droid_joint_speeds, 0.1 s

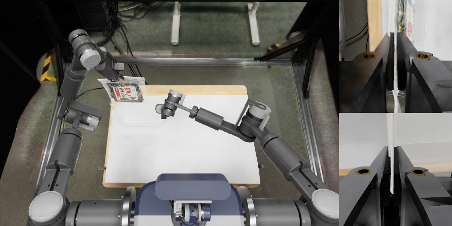R joints -27 109 18 -51 28 75 -110, 578 89 85, 50 10 -86, 0 99 11, 2. L joints -157 -88 119 -99 -51 134 31, 544 251 421, 20 -18 -96, -98 0 -20, 2. Camera -47 39 1350, 42 1 -91, 0 -100 -1

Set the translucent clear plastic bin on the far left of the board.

[0.00, -0.01, 0.01, -0.01, 0.01, 0.00, 0.01, 0.71, 0.00, 0.00, 0.00, 0.00, 0.00, 0.00, 0.00, 1.00]
